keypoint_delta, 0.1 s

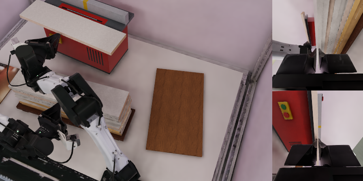R -313 828 842, 12 0 99, 1 -100 0, 0. L -273 902 562, 52 13 85, -5 99 -13, 4. Camera 1073, 0 82 58, 100 0 0

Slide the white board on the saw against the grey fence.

R525501529485500502484500502 L500500500500505499500496501
